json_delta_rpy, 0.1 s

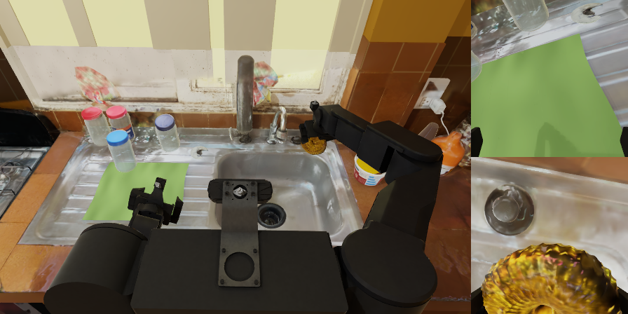R 642 -275 214, 35 5 -93, 16 -99 1, 81. L 369 237 216, 92 3 -38, -9 -95 -29, 99. Camera -185 6 907, 72 1 -69, 1 -100 1

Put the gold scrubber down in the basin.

{"right": {"position": {"x": 0.3, "y": -0.9, "z": 0.1}, "grip": 0.67}}
